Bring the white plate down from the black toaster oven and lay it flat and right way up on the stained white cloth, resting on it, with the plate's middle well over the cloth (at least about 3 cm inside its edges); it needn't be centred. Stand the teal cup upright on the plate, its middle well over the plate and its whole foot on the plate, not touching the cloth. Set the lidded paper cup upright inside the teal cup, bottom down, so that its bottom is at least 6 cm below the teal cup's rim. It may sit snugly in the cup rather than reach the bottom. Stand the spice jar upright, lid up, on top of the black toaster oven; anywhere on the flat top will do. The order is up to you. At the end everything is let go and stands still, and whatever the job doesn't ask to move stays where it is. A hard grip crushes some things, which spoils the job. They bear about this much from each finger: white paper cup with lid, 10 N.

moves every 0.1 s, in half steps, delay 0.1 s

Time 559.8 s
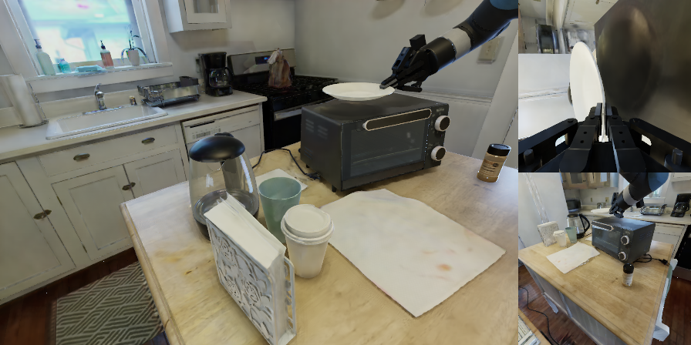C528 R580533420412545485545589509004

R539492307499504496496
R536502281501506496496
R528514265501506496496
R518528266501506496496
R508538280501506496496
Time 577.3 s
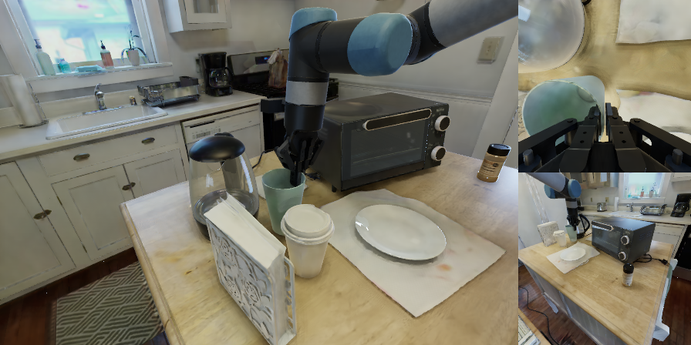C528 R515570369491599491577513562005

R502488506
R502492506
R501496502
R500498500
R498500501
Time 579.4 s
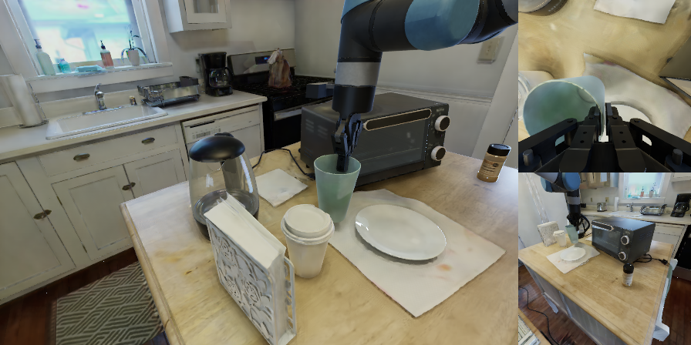C528 R545563371493599490554512584005

R653484470498448501495
R633488469498454501495
R610492469498462501495
R580494475498472501495
R553496483500482500495
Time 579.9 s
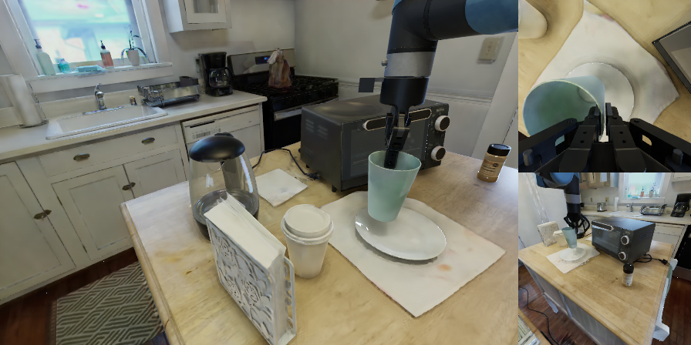C528 R565561367496599488532513594005

R532498488500490500495
R519498493
R511500494
R505500496
R503500497
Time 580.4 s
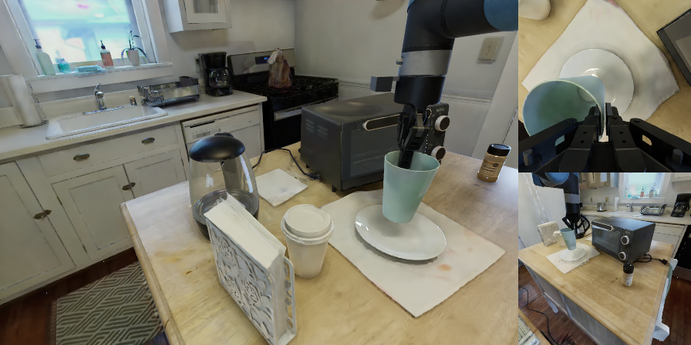C528 R569561366496599488528513595005

hold
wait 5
R501510502
R501518502
R501520502
R500526500
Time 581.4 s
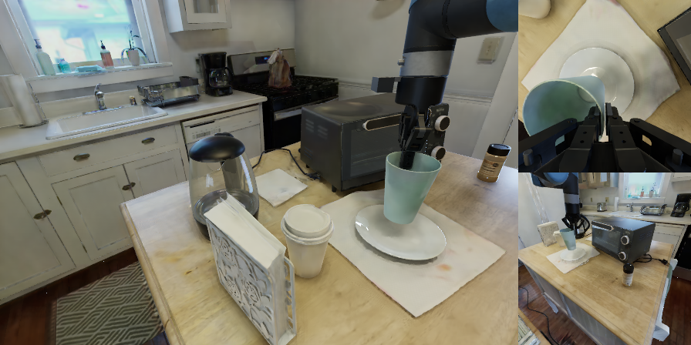C528 R569562366496599488528513595005

R500528500
R500528500
R500528500
R500528500
R500528500
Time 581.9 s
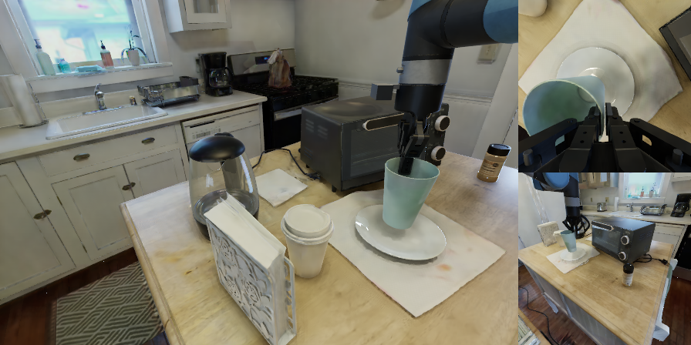C528 R569565366496599488528512595005

R500526500
R500524500
R500522500
R498522501
R498520501
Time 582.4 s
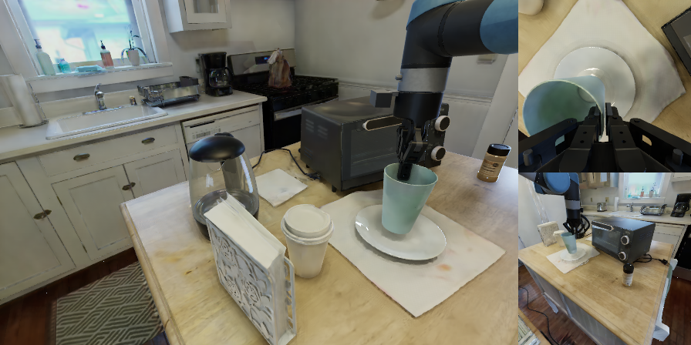C528 R569568366496599488528512595005

R498518501
R500518500
R500514500
R500514500
R500514500
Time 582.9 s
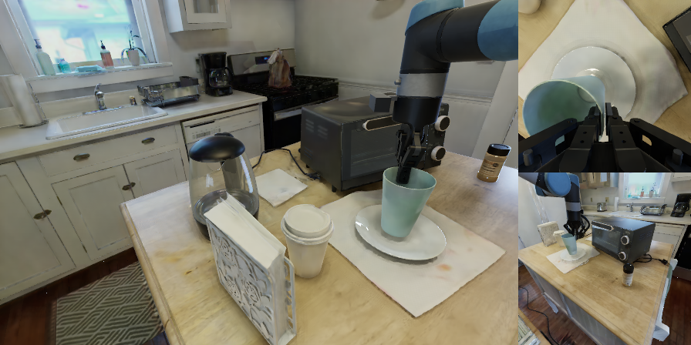C528 R569570366496599488528512595005

R500514500
R500514500
R500514500
R500514500
R500512500
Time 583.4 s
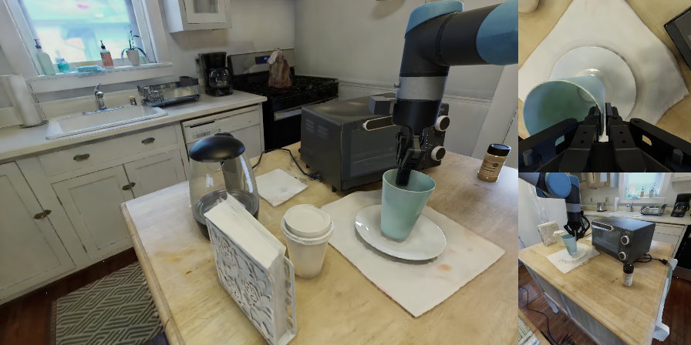C528 R569571366496599488528512595005

R500512500
R498512501
R498514501
R498512501
R500510500
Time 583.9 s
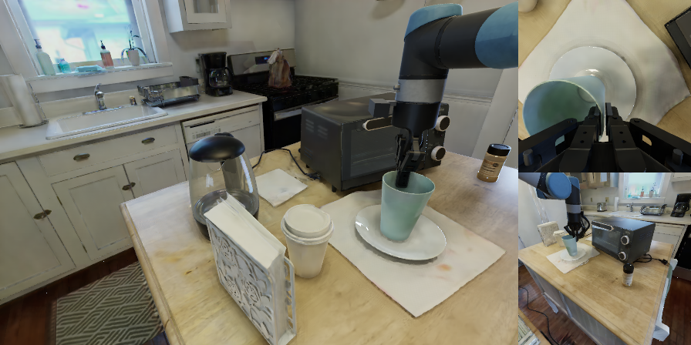C528 R569572366496599488528512595005

R500508500
R500506500
R500506500
R500506500
R500504500
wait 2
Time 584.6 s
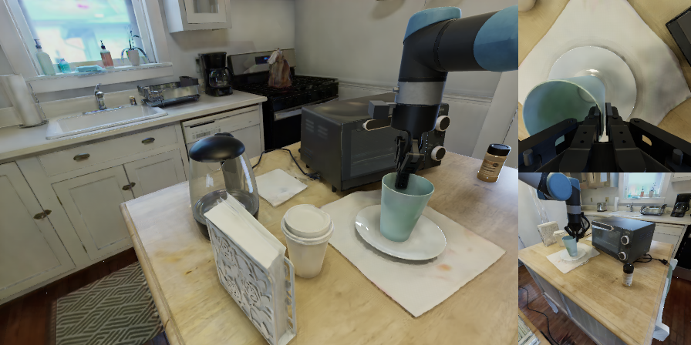C528 R569573366496599488528513595005

hold
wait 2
R500500500500500500514
R500500500500500500512
R500500500500500500512
R500500500500500500512
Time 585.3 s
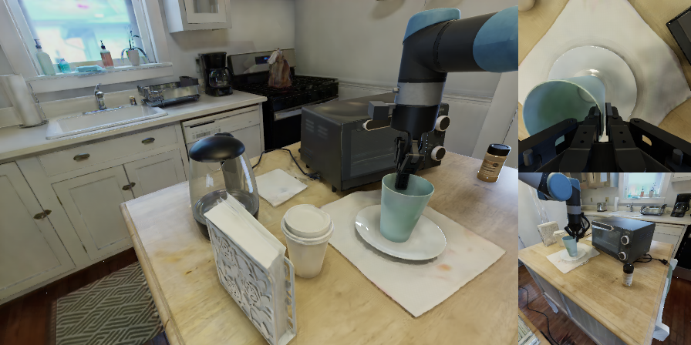C528 R569573366496599488528513595010

R500500500500500500507
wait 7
R499490503
R499480503501500504500
R499470504501500504540
R500462506502500506540
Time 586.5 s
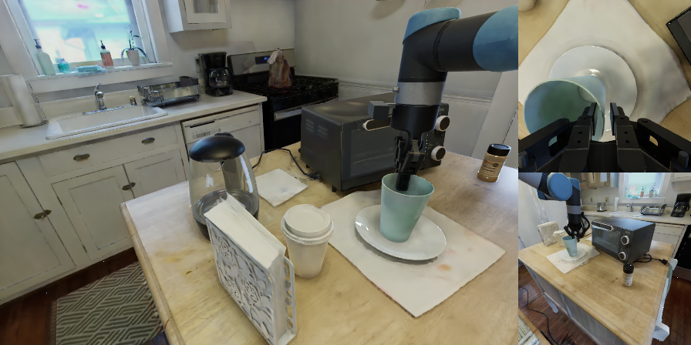C528 R569573366496599488528513595017

R500456506502500506540
R500454506503498508540
R500454506505498507540
R500452506505498507540
R498452507505500507528
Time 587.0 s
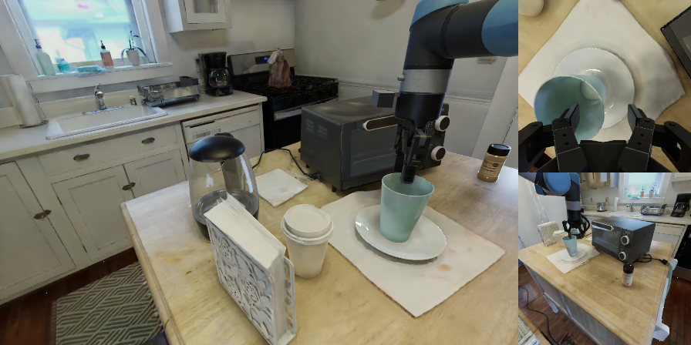C528 R570567367493599489527513595057

R498452505505500507528
R494454502505500507522
R490454497503500508510
R490464497
R490474497
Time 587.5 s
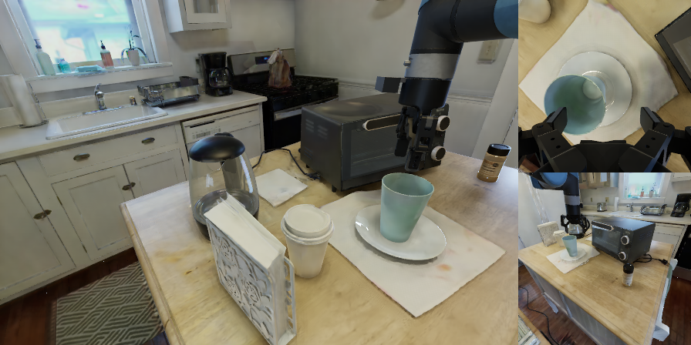C528 R569561367490599490526512596085

R494482500
R496488499
R498490501
R498492501
R498492501
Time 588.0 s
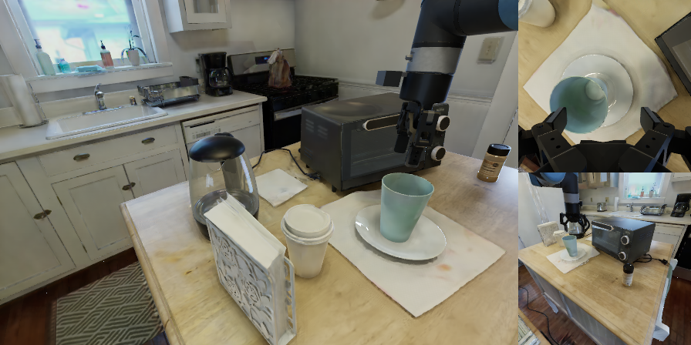C528 R569560367489599490526513596085

R498494501
hold
hold
hold
hold
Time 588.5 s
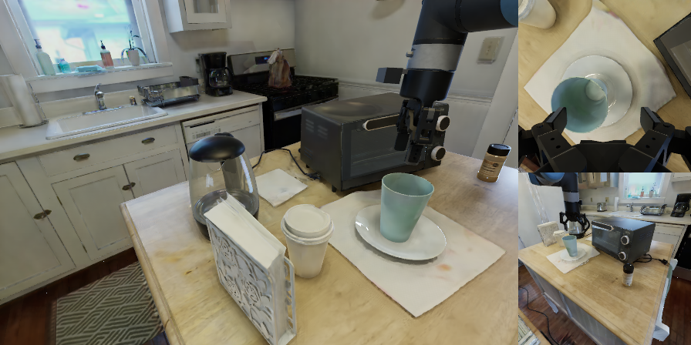C528 R568559367488599491526512596085

hold
R490506495502498499500
R463518486505498502500
R424534466512496509500
R383550440516492515500
R347562411520490520500
R326568382522488526500
R322566360522486530500
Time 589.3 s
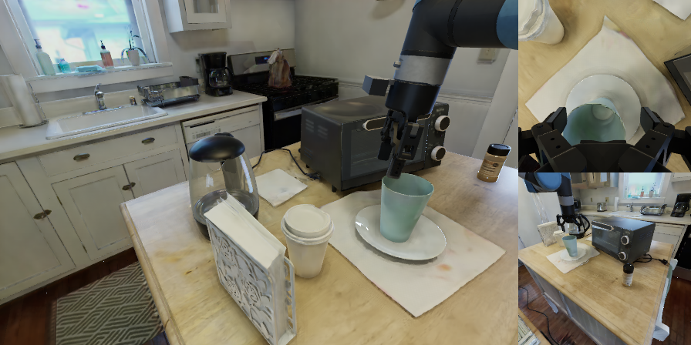C528 R553564359482598498522506597085

R333560350518486532500
R361548355515486529500
R395536380510490522500
R433526416505492515500
R464518447501496508500
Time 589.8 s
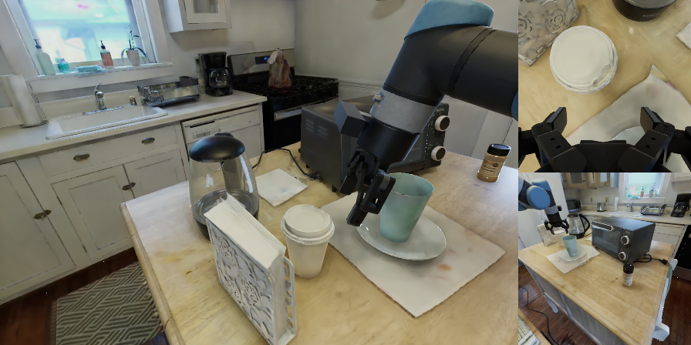C528 R531570340468595505515500599085

R483514470
R493510486
R497508492
R500508494
R501508496
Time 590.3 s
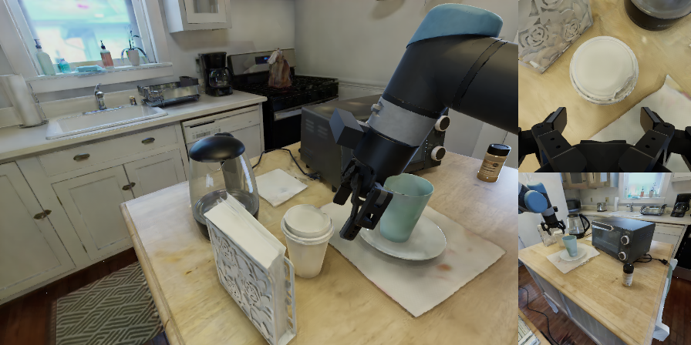C528 R529571337466594505514500599085

R501506497
hold
hold
hold
hold
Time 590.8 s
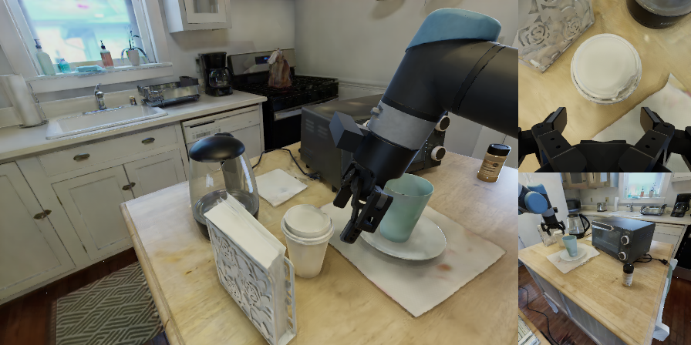C528 R529572336466594504514501599085

hold
R497504503504500511500
R494512502506500521500
R489522504507500536500
R487530505509500548500
R485536505509500554500
R483538506509500561500
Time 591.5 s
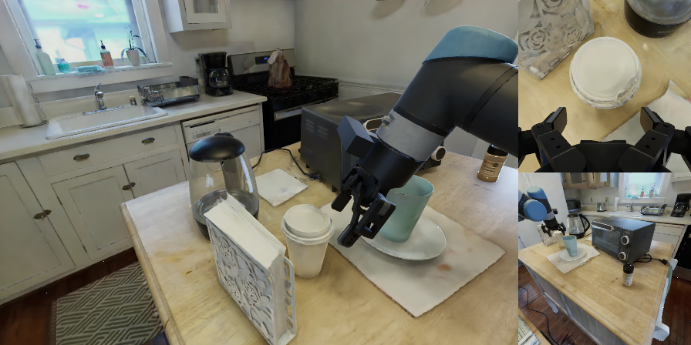C528 R527575337452587507515500599085

R481536505508500559500
R478534504508500559500
R474530503508500550500
R470526505507500544500
R465524504506500540500
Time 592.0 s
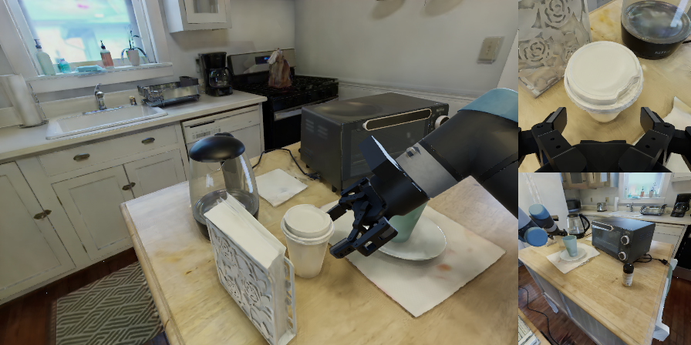C528 R524581338428569510515500599085

R463522505507500536500
R462522505505500530500
R462522505503500526500
R462520507504500522500
R462518507503500520500
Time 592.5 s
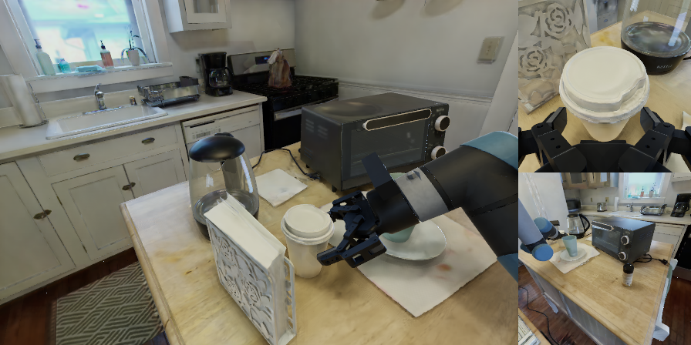C528 R518584338418556512515500599085

R468516505504500516500
R478510504502500512494
R485506501501500508494
R492502501501500504494
R494500502
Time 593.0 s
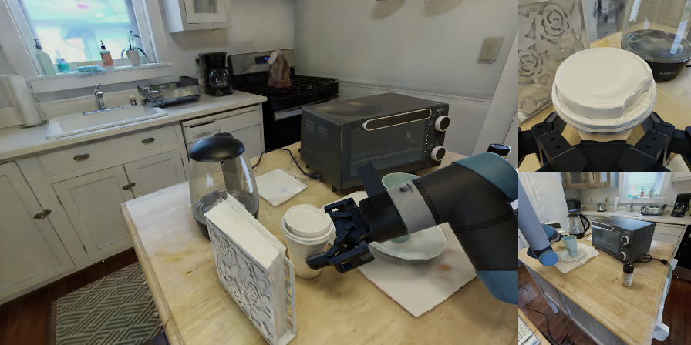C528 R515586339414550513515500599081

hold
hold
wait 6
R502492499
R501484497
R501476497
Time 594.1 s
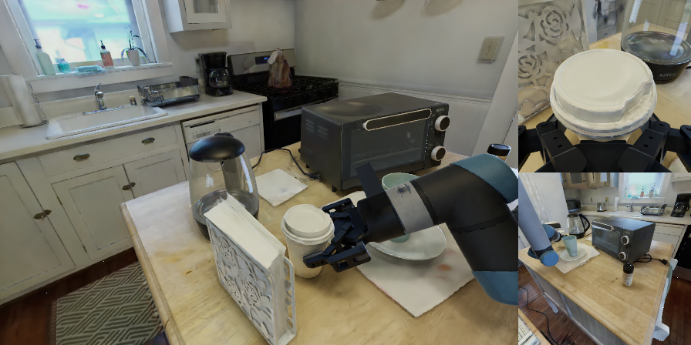C528 R514586339414550513515500599079

R502468499
R500464500
R500460500
R500456500
R500454500
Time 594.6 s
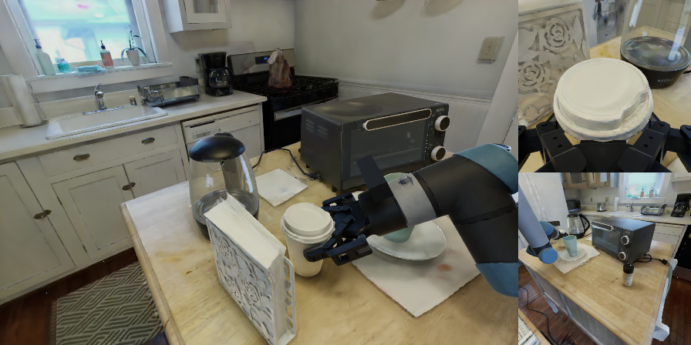C528 R514581339414550513515500599079

R501464497
R501474497
R501484497
R501490497
R501494497
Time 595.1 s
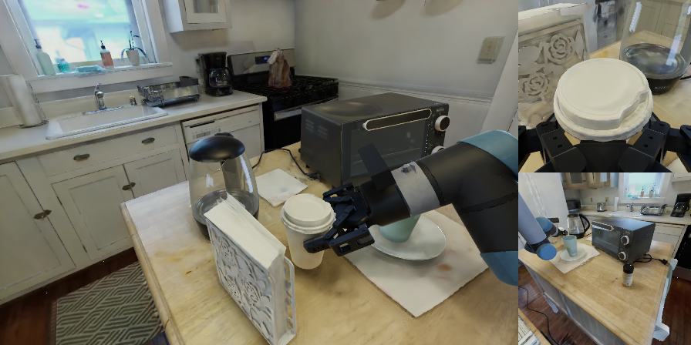C528 R514577339414550513515500599079

R500496500
hold
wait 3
R503498503
R511488513
R522472526499502498500
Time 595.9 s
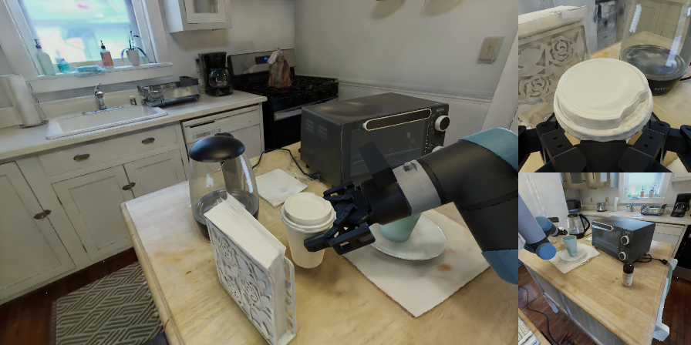C528 R514577339414550513515500599079

R538454541
R556434556499506498500
R572416565499506498500
R589402570499508498500
R603390567499510498500
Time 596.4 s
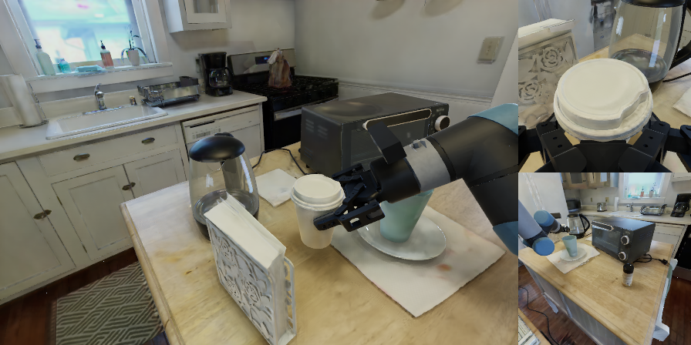C528 R522568347415551515517500599079

R613384561499510498500
R620380550499512498500
R624382538500512500500
R621386524501512502500
R617394511501512502500
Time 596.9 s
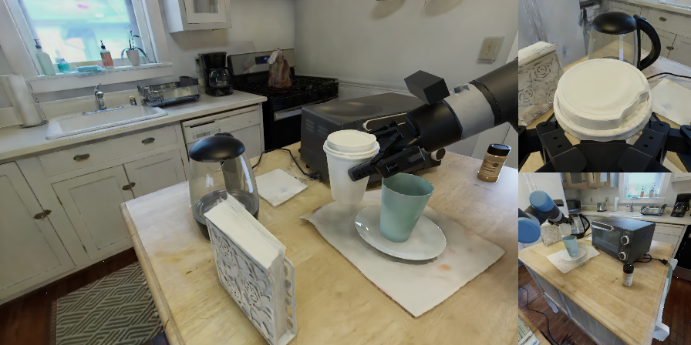C528 R539550355417552519523500597079

R606404500501512504500
R593416492501512504500
R579430489499510504500
R561444487499508504500
R545460488499506504500
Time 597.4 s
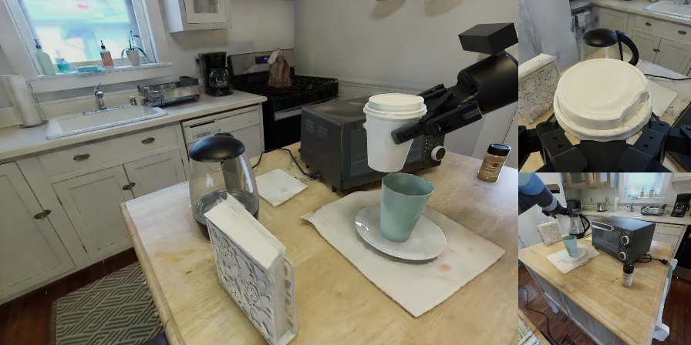C528 R553537355417550524528500596079

R529476492
R515486495
R508494497
R504498499
hold
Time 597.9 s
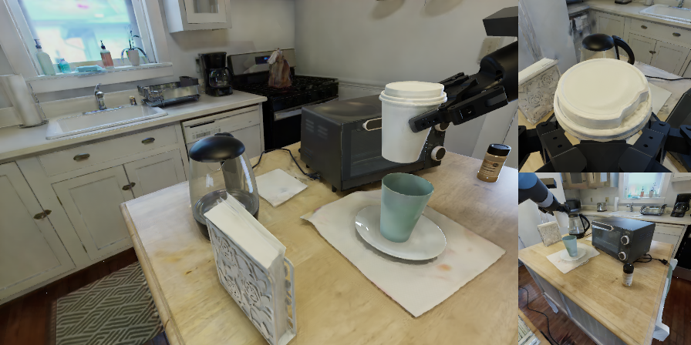C528 R557533354417549526530500596079

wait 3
R508510504
R515520505
R520528508
R524534508
R525538510
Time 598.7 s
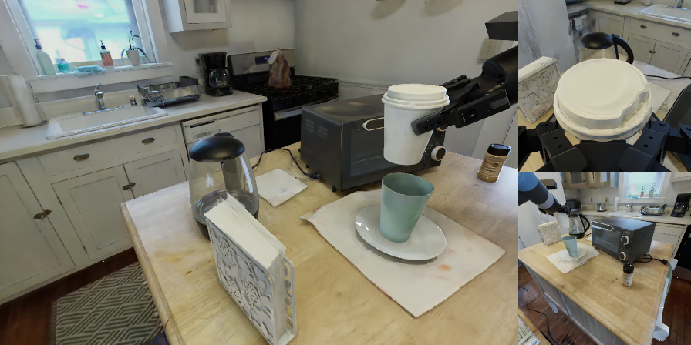C528 R559536354417549526530500595079

R527540509
R527540509
R527540509
R527542509
R525542510
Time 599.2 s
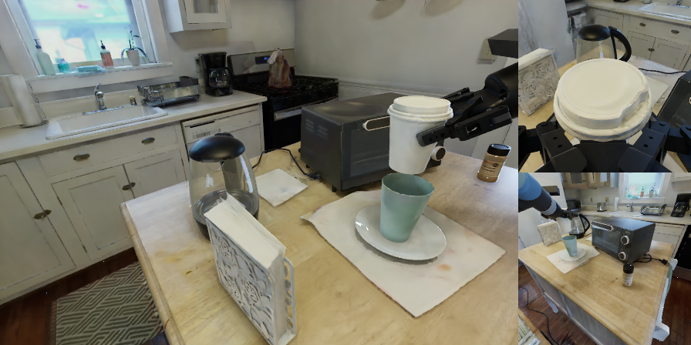C528 R563541356417549526530500595079

R522544507
R517546507
R512548504
R508548504
R505538502
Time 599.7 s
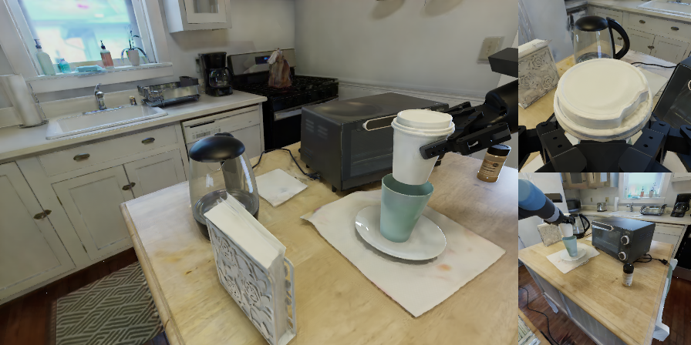C528 R565548356417549526530500595079

R503536501
R501534502
R501532502
R501532502
R500530500
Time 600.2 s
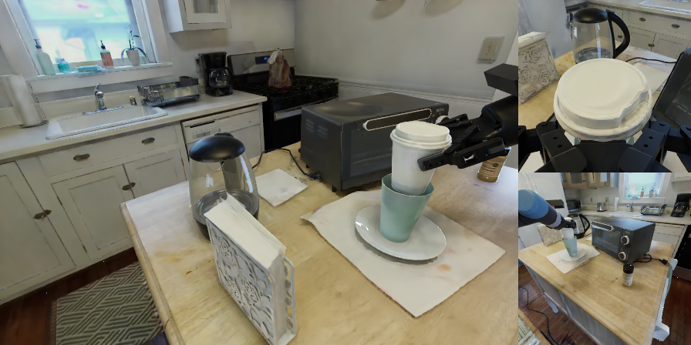C528 R566553357417549526530500595079

R500528500
R500526500
R500524500
R501522502
R501520502
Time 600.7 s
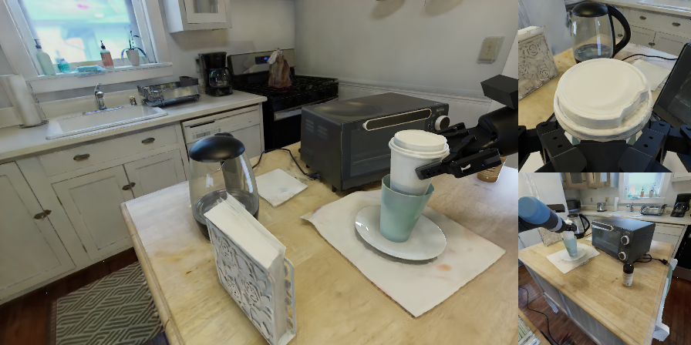C528 R566557357417549526530500595079

R501518502
R498516501
R498516501
R498514501
R498512501
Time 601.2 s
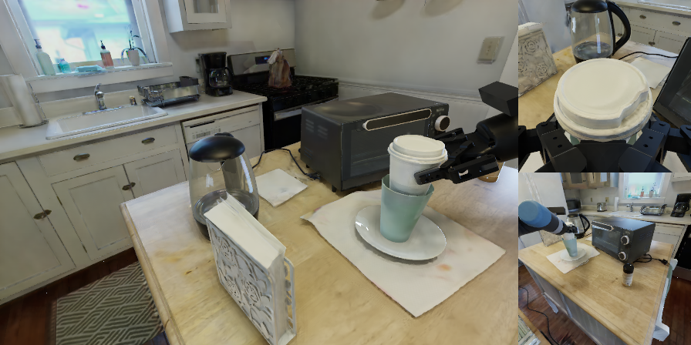C528 R566559357417549526530500595079

R500512500
R500510500
R500510500
R498510501
R498510501
